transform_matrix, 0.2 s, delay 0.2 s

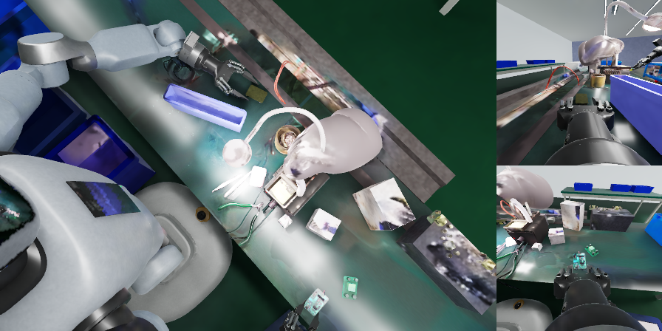R 225 -464 65, 71 6 -70, 9 -100 0, 43. L 545 121 27, 30 -92 -25, -95 -31 -1, 61. Camera 247 -193 1010, 13 14 -98, 74 -68 0
right matrix: 0.702 0.087 0.707 0.225 0.061 -0.996 0.061 -0.464 0.709 0.000 -0.705 0.065; gripper: 0.043
left matrix: 0.070 -0.950 0.303 0.545 -0.240 -0.311 -0.920 0.121 0.968 -0.009 -0.250 0.027; gripper: 0.061

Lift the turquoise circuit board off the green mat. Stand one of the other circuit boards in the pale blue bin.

right matrix: 0.701 0.087 0.707 0.225 0.062 -0.996 0.061 -0.464 0.710 0.000 -0.704 0.065; gripper: 0.015
left matrix: 0.051 -0.944 0.325 0.545 -0.161 -0.329 -0.930 0.127 0.986 -0.005 -0.169 0.019; gripper: 0.062
